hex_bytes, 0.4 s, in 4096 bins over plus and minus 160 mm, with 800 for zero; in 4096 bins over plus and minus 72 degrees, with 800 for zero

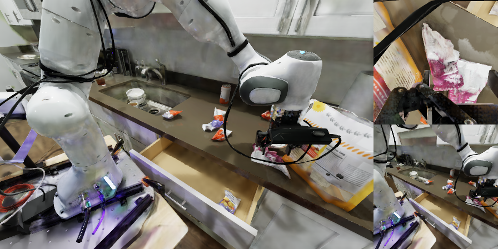R 325 402 397, 16 98 7, -97 15 18, 77. Camera 481, 0 57 82, 100 0 0

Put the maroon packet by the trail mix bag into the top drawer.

8027F99838057FB8041E2
